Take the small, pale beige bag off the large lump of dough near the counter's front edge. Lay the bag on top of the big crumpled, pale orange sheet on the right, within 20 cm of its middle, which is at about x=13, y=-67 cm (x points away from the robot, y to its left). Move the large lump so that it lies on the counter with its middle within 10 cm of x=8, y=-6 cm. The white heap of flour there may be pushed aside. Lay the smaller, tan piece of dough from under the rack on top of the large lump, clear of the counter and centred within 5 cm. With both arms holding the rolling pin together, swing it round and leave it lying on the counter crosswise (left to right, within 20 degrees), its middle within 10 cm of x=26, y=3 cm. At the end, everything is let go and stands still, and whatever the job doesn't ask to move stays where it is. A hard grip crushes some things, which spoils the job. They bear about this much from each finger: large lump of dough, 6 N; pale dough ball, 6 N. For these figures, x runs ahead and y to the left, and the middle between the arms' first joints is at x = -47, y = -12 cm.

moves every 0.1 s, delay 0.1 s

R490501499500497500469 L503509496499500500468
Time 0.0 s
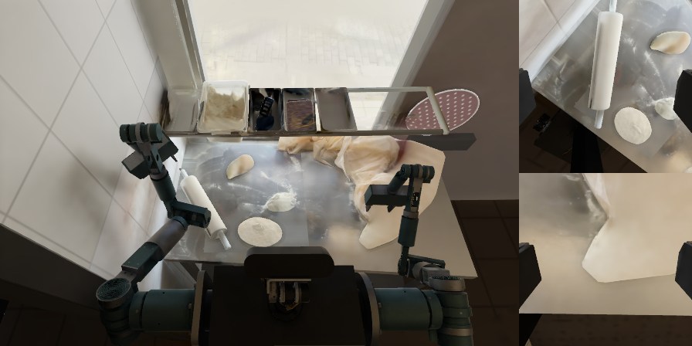C559 R618792384499600500600501497080e626775321 L417722392501596528576481563080e432735355

R481502497500494500470 L506519491497500501468
R461502495501488501489 L512538483494501502487
R444503494502482502500 L517552477492502503500
R434504493502479502500 L520560473490502503500
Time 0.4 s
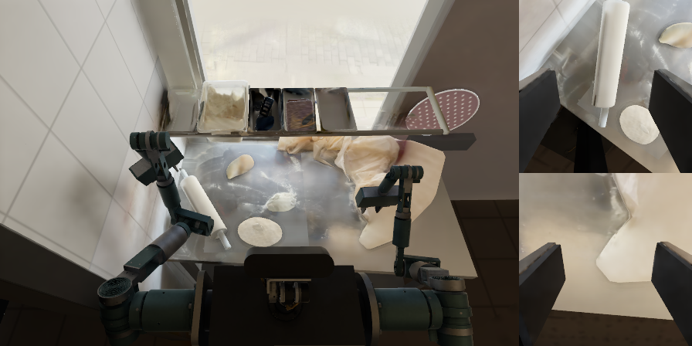C559 R603793383498600501599502514050e621775320 L422735387498598522577487562050e435745348

R432504492501479502500 L521563472489502503500
R431504492502479502500 L522563472489503503500e501547459
R431504492502478503500e479497503 L523563471489503503500e498543457
R431504492501478503500e479495506 L522563471488503504500
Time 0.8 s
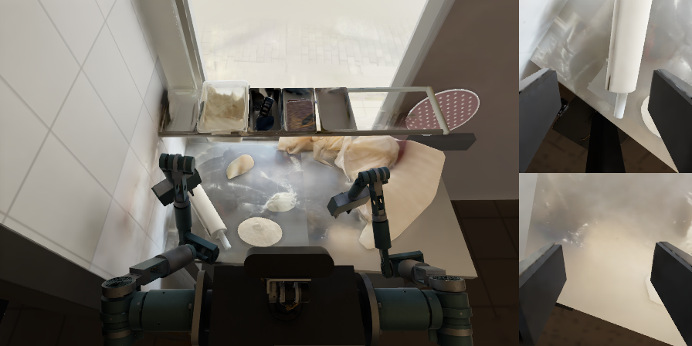C559 R574794380494600502589505545050e610775321 L432761376494600508580500561050e438763333

R432503493502479502500 L524562470487503504500
R431503492502478502500 L525561470486503505500
R431503492502478502500 L525561470486503505500e495523463
R431503492502479502500 L523555473487502504500e489519471
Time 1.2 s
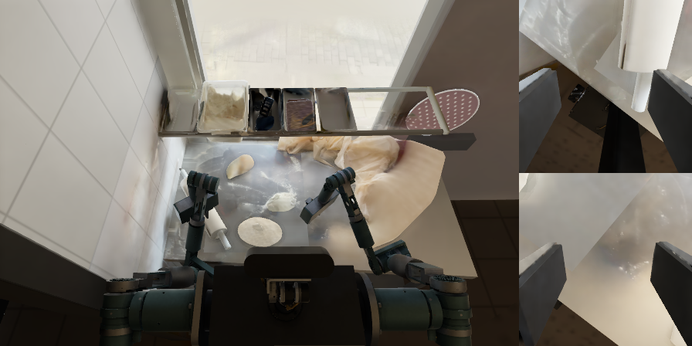C559 R544796377490599502570506571050e599771324 L443786366489599491582515556050e439775316

R431503492501479502500 L518549476489502504500
R431503492501478502500 L513533483492502503500
R431502492502478502500e471478515 L508521487494501502500
R438501493502481502500e476477516 L503509494e485503502
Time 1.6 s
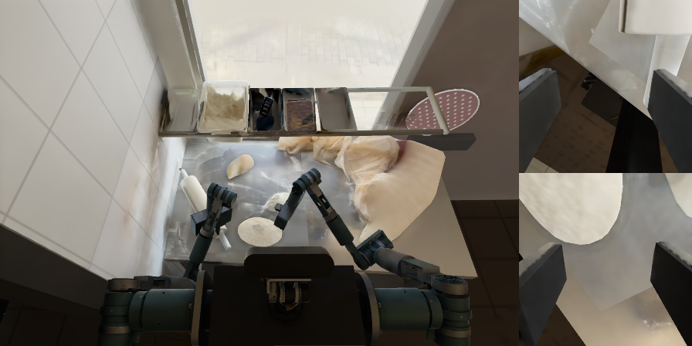C559 R515798374487599501544505590050e586765327 L449801359484597480582524552050e437779309

R446501495502483501500 L500503496e480502506
R462500496501488501500 L496500499
R476500496500493501500 L498501498
R489500498e499492507
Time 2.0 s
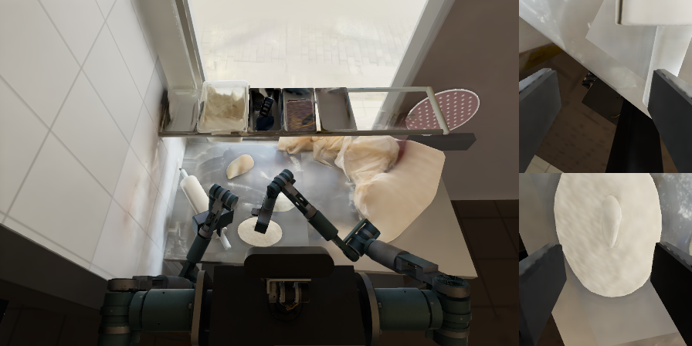C559 R499799372485599500526504596050e578758331 L449802358484596479582525551050e433780310

R498500500e505496507 Le493500503
Le492500503
hold
hold
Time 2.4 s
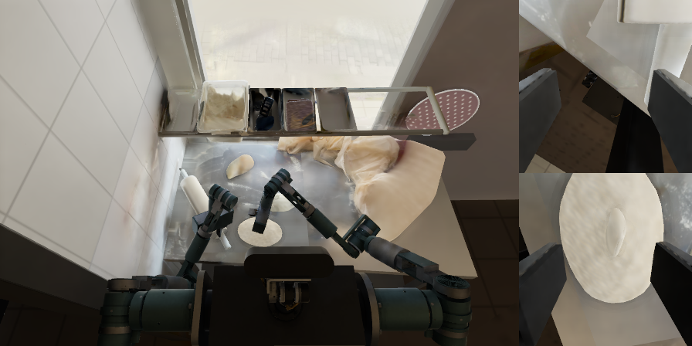C559 R497798372485599500525504597050e578756333 L449802358484596478582525551050e432780310

hold
hold
hold
hold
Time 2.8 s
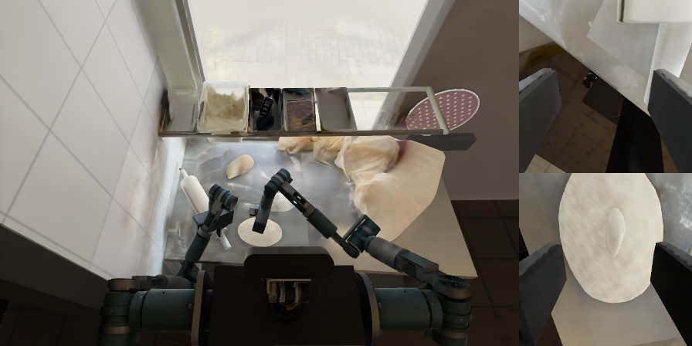C559 R497798372485599500525504597050e578756333 L449802358484596478582525551050e432780310

hold
hold
R500508500
R500516500
R500526500
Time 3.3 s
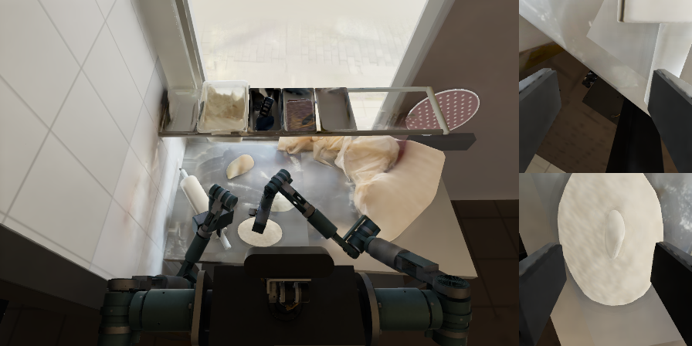C559 R497801372484599500526504597050e579757333 L449802358484596478582525551050e432780310

R500531501e511504502
R499527500e510501504
R500521501
R498516500
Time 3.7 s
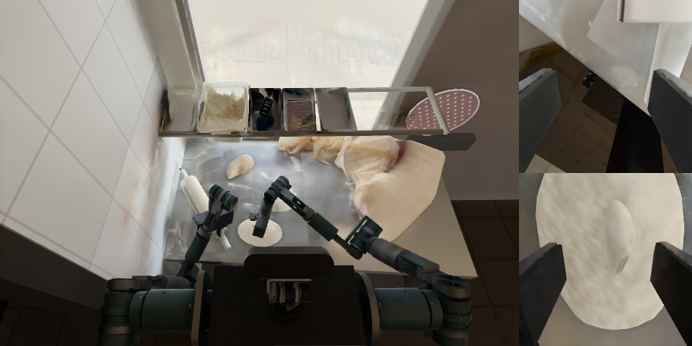C559 R497812373484599500526504597050e581759332 L449802358484596478582525551050e432780310

R498514499
R499507499500500501460e504499503
R500502500500500501460e505498505
R502501501500500499479
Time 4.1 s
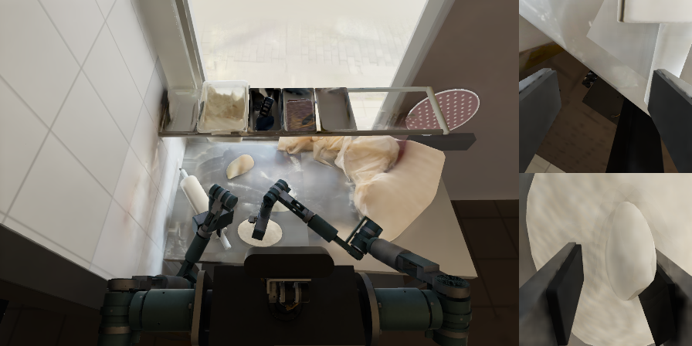C559 R496816372484599500525505597015e582759332 L449802358484596478582525551050e432780310

R500500500500500500493
R500499500500500500495
R500500500500500500495
R500500500500500500495
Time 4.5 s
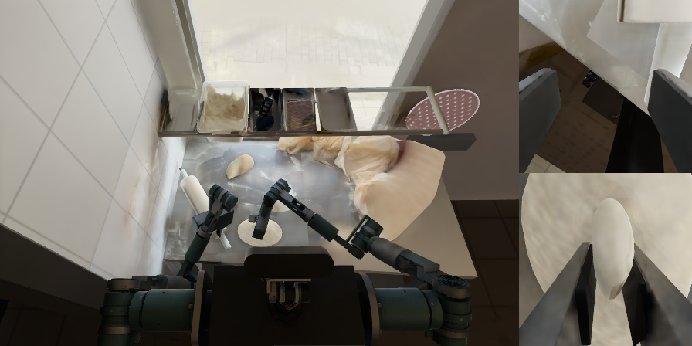C559 R496816373484599500526504597014e582759333 L449802358484596478582525551050e432780310

R500500500500500500504
hold
R500500500500500500490
hold
R500490500500500500504
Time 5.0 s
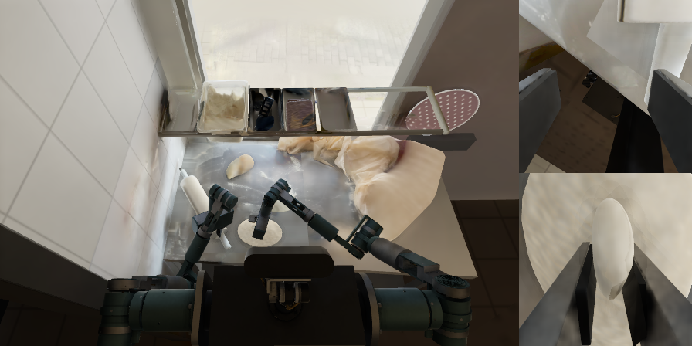C559 R496816373484599500526504597014e582758333 L449802358484596478582525551050e432780310

R500480500
R503467502500501500490 L509504502
R507458503 L517508505e495498508
R526463507501507501504e523496515 L524514506500501500500e495497510
